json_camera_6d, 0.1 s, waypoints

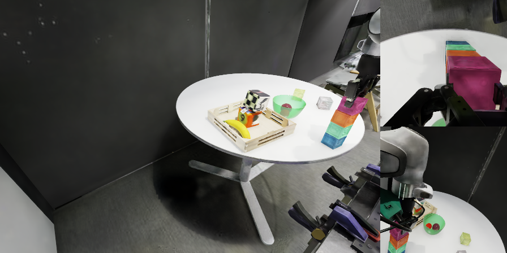R 586 -86 659, 4 82 57, -91 27 -33, 48. Camera 525, -4 -82 -57
{"arm": {"position": [0.586, -0.086, 0.659], "rotation": [0.419, 0.505, -0.755, -0.907, 0.265, -0.326], "gripper": 0.048}}

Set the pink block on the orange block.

{"arm": {"position": [0.586, -0.085, 0.660], "rotation": [0.409, 0.506, -0.759, -0.912, 0.265, -0.314], "gripper": 0.088}}
